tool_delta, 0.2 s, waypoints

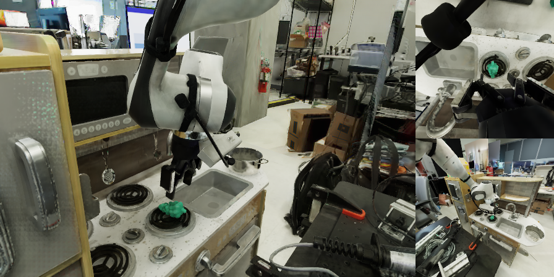R -57 365 588, -15 98 13, -50 4 -87, 66. Camera 533, 2 36 93, 100 -4 0

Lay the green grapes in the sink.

R499501528500499497499
